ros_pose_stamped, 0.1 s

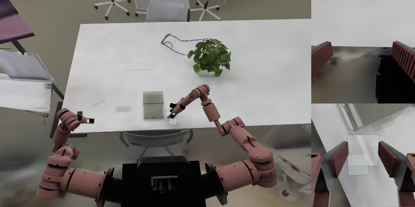R 464 -106 67, 9 36 -93, 92 -40 -6, 46. L 385 453 140, 27 2 -96, 2 -100 -2, 81. Camera -112 32 1236, 49 -3 -87, -5 -100 1
right_pose: {position: {x: 0.4639, y: -0.1060, z: 0.0670}, orientation: {x: -0.824, y: -0.534, z: -0.138, w: 0.128}}
right_gripper: {position: 0.0458}
left_pose: {position: {x: 0.3852, y: 0.4526, z: 0.1401}, orientation: {x: -0.991, y: -0.011, z: -0.134, w: 0.010}}
left_gripper: {position: 0.0814}

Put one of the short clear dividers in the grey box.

right_pose: {position: {x: 0.4759, y: -0.0695, z: 0.0750}, orientation: {x: -0.876, y: -0.444, z: -0.150, w: 0.113}}
right_gripper: {position: 0.0423}
left_pose: {position: {x: 0.3852, y: 0.4527, z: 0.1400}, orientation: {x: -0.991, y: -0.011, z: -0.134, w: 0.010}}
